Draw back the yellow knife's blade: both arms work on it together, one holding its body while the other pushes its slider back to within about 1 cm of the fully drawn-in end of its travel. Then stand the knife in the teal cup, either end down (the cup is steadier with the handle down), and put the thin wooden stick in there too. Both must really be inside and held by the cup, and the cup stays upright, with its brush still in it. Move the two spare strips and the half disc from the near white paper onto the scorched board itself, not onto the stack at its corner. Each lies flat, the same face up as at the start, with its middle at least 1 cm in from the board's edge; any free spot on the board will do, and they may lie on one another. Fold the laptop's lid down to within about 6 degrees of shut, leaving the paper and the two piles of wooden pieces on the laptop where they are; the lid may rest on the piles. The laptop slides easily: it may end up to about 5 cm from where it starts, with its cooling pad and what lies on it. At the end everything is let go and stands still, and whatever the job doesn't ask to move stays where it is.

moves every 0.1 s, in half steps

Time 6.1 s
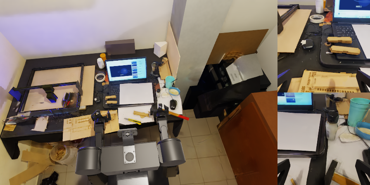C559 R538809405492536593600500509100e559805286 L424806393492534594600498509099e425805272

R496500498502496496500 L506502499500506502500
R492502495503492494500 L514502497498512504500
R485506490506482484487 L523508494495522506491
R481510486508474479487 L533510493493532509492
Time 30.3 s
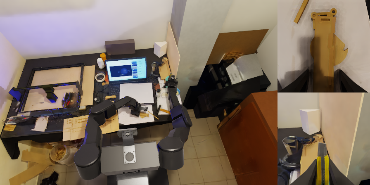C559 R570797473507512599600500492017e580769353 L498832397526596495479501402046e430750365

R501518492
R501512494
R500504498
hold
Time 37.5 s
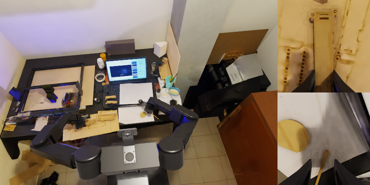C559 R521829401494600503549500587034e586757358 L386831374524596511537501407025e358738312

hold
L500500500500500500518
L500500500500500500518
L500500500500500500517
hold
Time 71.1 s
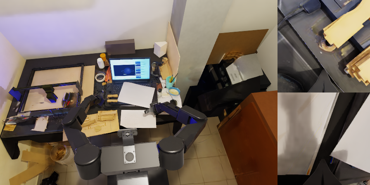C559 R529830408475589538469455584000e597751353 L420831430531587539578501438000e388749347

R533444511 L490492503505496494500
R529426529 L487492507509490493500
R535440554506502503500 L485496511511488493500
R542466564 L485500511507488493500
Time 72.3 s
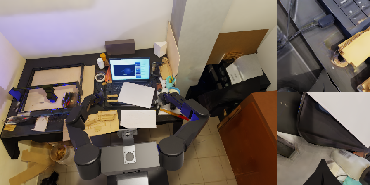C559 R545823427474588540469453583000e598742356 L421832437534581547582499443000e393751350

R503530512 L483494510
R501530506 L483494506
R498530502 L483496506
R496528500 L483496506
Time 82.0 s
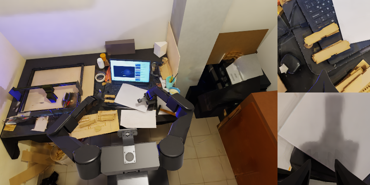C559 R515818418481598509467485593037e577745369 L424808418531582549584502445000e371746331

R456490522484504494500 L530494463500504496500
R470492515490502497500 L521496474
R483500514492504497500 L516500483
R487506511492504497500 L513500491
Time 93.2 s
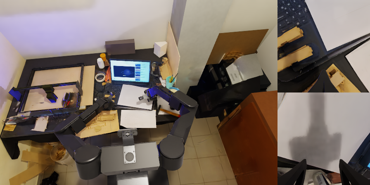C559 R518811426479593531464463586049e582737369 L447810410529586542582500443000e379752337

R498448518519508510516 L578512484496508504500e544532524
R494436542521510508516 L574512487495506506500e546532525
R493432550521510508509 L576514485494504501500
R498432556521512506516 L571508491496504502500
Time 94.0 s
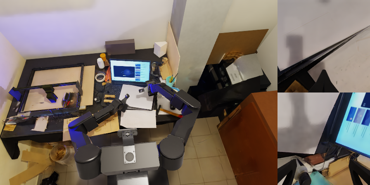C559 R521796441483581556479442579083e585735368 L471814405527590534579499438000e395761346

R494436560520512504516 L545512496495502506500
R495422572524514504510 L561514496495504506500
R491436551518508506500 L549506497
R493440548516508506506 L528512505
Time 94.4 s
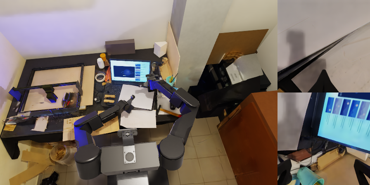C559 R521788450486575565486434573095e583734369 L481816403527591530577498436000e402762349

R496438556520510504505 L513522507499498506500
R495422570524514504500 L516532506497500506500
R491434549518508504500 L522522502e526514503
R491444547516506504500e479494512 L508528503e519518496
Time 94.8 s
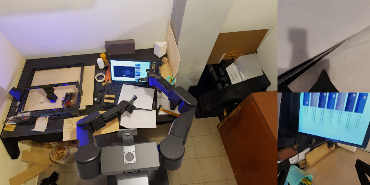C559 R522781459492567574491426567099e580732371 L484819404525592530577500436000e406764350

R495450550516508504500e477496512 L498538504
R491452549513510507500 L495536508
R492460539512506503500 L499526508
R494454536512504503500 L501522506
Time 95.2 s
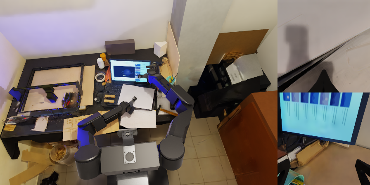C559 R523777467497561579495421561099e576733373 L483825404525592530577500437000e407766349

R495458534510504503500 L502522502
R489468529508502503500 L500520504
R485474527508500503500 L500518502
R487472525508500503500 L500516502
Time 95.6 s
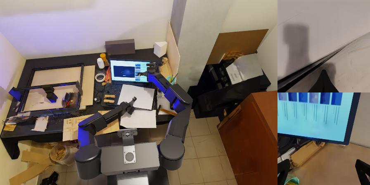C559 R523775471498558581497419558099e573732374 L483827405525592530578499437000e408767349

R492472523506502503500 L502516502
R492474523 L502516502
R488474521 L502516500
R488474515 L500512498
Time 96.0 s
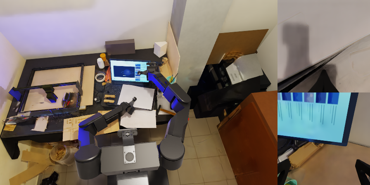C559 R523775474499558582498418558099e571731375 L484829405525592530578499437000e408767349

R489472509 L500510498
R489474507 L500508498
R489474507506498503500 L500506500
R489478505 L500506500
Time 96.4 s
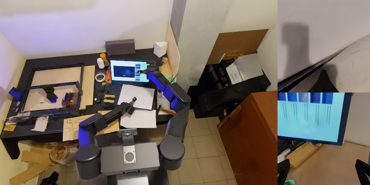C559 R523773475499556583499417556099e571731375 L483829405525592530578499437000e408768349

R490490501 L500508500
R494494501 L502506500
R496494502
R500496500
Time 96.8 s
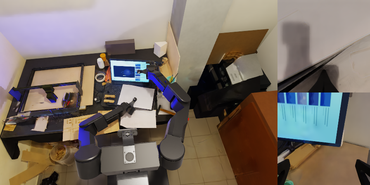C559 R522772475498556583498417556099e570730376 L484830405524592530578500437000e409768349

hold
hold
R503506510 L500502502
R502512520 L500504504
R500522536496502500500 L500504504
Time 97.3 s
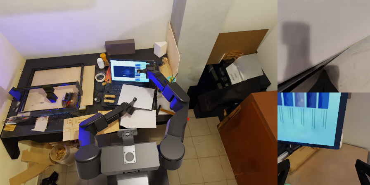C559 R521772477497555583498417555099e569730376 L484830405524592530577500437000e409768349

R502528542 L502502504
R509522533496504496500
R513522527496504496500
R515520528
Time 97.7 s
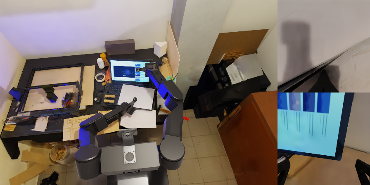C559 R520776483495557582497418557099e560728379 L484831406524592529578500437000e410768349

R512520525
R506516519
R509514515
R513508511
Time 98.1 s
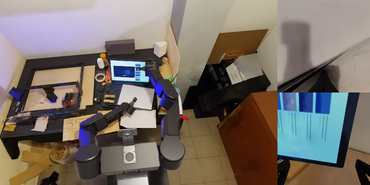C559 R520779487496557582498418557099e552727381 L484831406524592530578500437000e410768349

R511508511
R507508513
R505510513498502500500
R505510511
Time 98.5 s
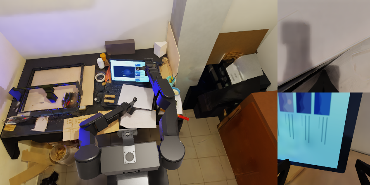C559 R519780489495558581498418558099e545726381 L484831406524592530578500437000e410768349

R513506507
R516502504
R512502501
R508502501
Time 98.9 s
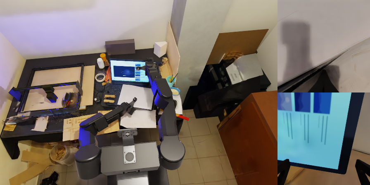C559 R520781490496558581498419558099e542725381 L484831406524592530578500437000e410768349

R508500501
R508500501
R506500501
R506500501
R506500501
hold
R502510498
R502518496
R501530490 L500500502
R499538486 L500500504
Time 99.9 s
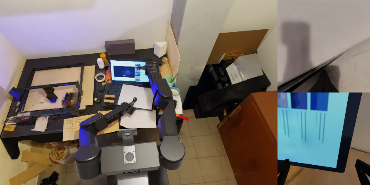C559 R521781490498557582498418557100e543726381 L484831406524593529577500437000e410768349

R502552480 L499500506
R496552480 L501498508
R492544479 L503496510
R490552475 L503494510
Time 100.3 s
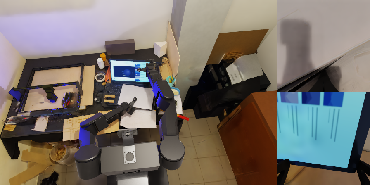C559 R522784489499555583498417555100e545729381 L484832406524593529577500437000e410768349

R491550473492498501500 L501492510
R491548469490498501500 L501492508
R489544465488496503500 L501492506
R490544463488496503500 L501492506
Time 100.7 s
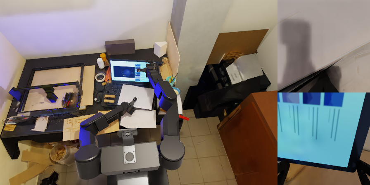C559 R522783488499555583498417555101e551730380 L484831407524593529577500437000e410768349

R488542461488498503500 L501492506
R488540457488498503500 L501492506
R488538455488496503500 L501494506
R489536453486494503500 L502494504
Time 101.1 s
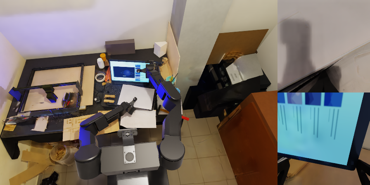C559 R522781484500557582499418557101e557730379 L484831407523593529577500436000e410767350

R489536449486496501500 L502496504
R487536446486496501500 L502496504
R487538448486494503500 L502496504
R487538448486496503500 L502496502
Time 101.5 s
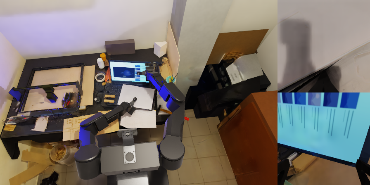C559 R521784476500563577497423563101e563732378 L484831407524593529577500436000e410767350

R489496473494498503500
R489460493500496504500 L502496500
R492452503
R496462504 L502496498
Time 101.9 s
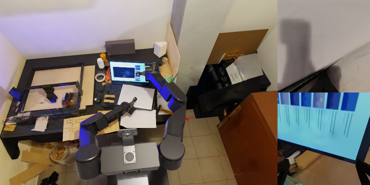C559 R520781474499565576496424565101e565731377 L484831407524593529577500436000e410767350

R498474504
R498484502
R498478504
R495476506 L500498498
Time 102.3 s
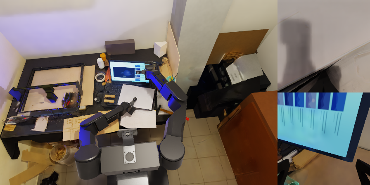C559 R520777475499564576496424564101e565729377 L484831407523593529577500437000e410767350

R496480504
R496484504 L500498496
R497484506 L500500496
R498486504 L498502496
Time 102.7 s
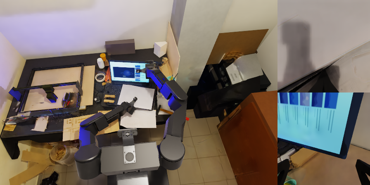C559 R521774476499564577496423564101e565727378 L484830406524592530577500436000e410767350

R494490501 L494504495
R490496499 L496504496
R490498499 L498504496
R492498499 L498506496
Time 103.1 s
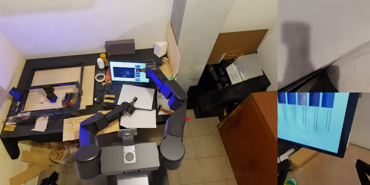C559 R521773476499564577496423564101e565727378 L485830406524592530577500436000e410767350

R492500499 L498504498
R492500499 L498502498
R494500497
hold
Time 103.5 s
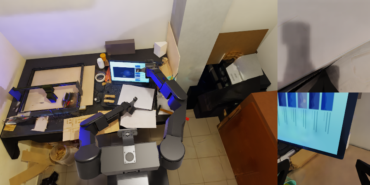C559 R520773476498564576497424564101e565727378 L485830406524592530577500436000e410767350

hold
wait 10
R502508516498500500500 L499494492
R503514530496500500500 L497488486
R512520543494504497500 L483472472
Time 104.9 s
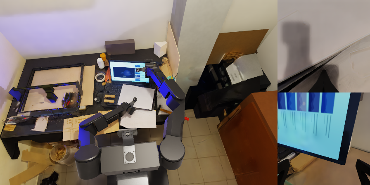C559 R519775479495566575498425566101e561726379 L483829404524593529578500437000e408767349

R511522547494504495500 L470456463
R517518536497506494500 L476464474
R518524506497508494500 L476462476502502498514
R517530486496504496500 L471456471502502500506
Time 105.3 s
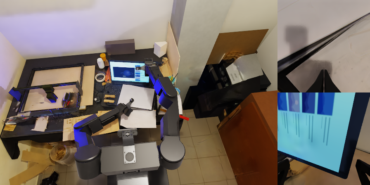C559 R519778484497568573498427568101e549723381 L478824399523593529578500437001e401766346

R510532481 L465454470
R494526457494498499500 L450462479504498498506
R478510438492498499500 L448464481507496495511
R474510433492494501500 L446468481505496494508
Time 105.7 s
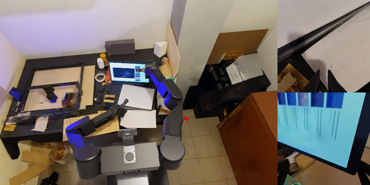C559 R521778477501570572500428570101e560727379 L466815394524592532579501439012e389763339

R473514427494492501500 L442474480504494496519
R474514419492492499500 L443474482507494495519e451496451
R474516417492490499500 L443476482507494495511e451496447
R474522417490490499500 L437478484507492495517
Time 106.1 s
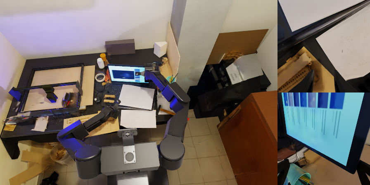C559 R519776465501572570500430572101e571732375 L454811391525590537582500443034e378761329

R476526413488492501500 L437474488509494495516
R476530415488492501500e530548477 L437474486506494497510
R476536413486492499500e526550476 L437478484504494496505
R477542411484494500500 L439476484507494495500
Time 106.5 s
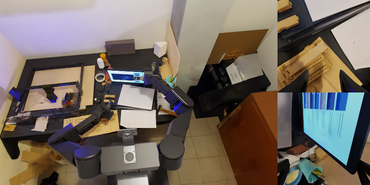C559 R517776451500576565501435576101e577738371 L441806389526587543585501447048e369756320

R480544414486492499500 L437478486506492497500
R484546416486494499500 L451484487502494496500
R490544417486496499500 L469486489502496496500
R492542421486496499500 L475488491e485494470
